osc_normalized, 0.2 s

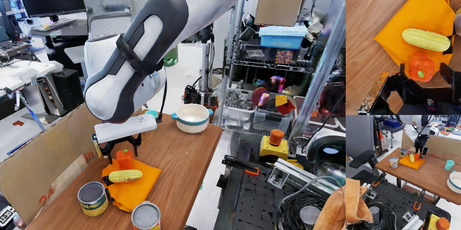R 629 36 58, -1 0 -100, 64 77 0, 70. Camera 290 406 531, 36 -75 -56, -90 -44 0

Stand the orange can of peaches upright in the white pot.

[-0.004, 0.004, 0.094, 0.000, 0.000, 0.000, -0.67]
